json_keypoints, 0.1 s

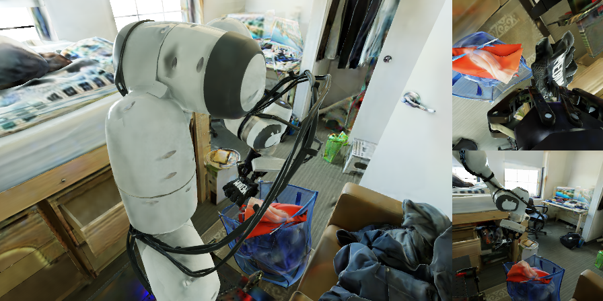R 442 83 905, -12 23 -97, -73 64 24, 35. Camera -141 -230 1526, 66 47 -59, 58 -81 0
{"arm": {"points": [455.5, 55.6, 1021.4, 461.7, 65.3, 898.8, 421.6, 100.3, 911.8]}}

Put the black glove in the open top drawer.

{"arm": {"points": [410.3, 131.5, 1022.6, 406.5, 152.2, 904.1, 394.0, 167.3, 908.8]}}
